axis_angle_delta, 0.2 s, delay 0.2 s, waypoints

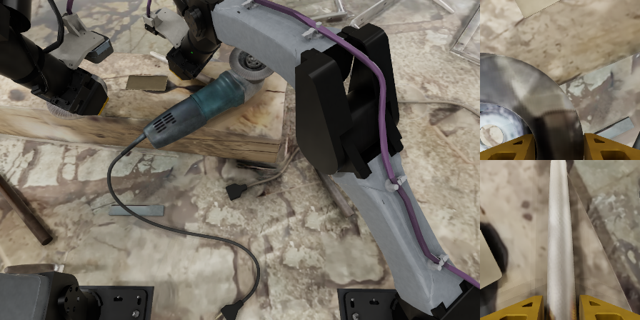R 484 139 162, 29 47 -83, 86 -51 2, 16. L 340 273 234, 25 -13 -96, -46 -89 0, 24. Camera 42 0 638, 41 2 -91, 1 -100 -2

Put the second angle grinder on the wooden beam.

right position: -0.2 0.0 -0.2; rotation: -0.57 0.82 -0.06 1.5; gripper: 0.0
left position: 4.7 5.0 -1.0; rotation: -0.37 -0.68 -0.64 3.8; gripper: 0.0
